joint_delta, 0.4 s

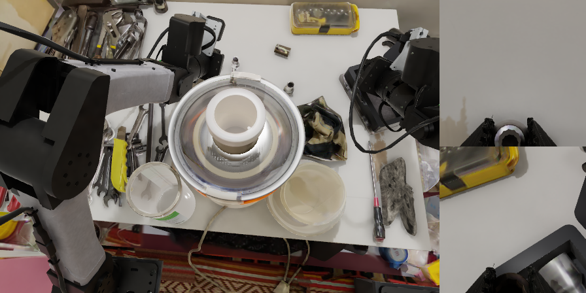R joints 14 108 53 20 4 28, 476 -203 62, 81 12 -58, -10 -93 -34, 21. L joints -17 122 70 11 0 1, 515 149 23, 71 -23 -66, -31 -95 0, 22. Camera 86 67 600, 32 7 -94, 9 -100 -4

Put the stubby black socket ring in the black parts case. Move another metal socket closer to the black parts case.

R501522490539519504494 L499508490538495498493
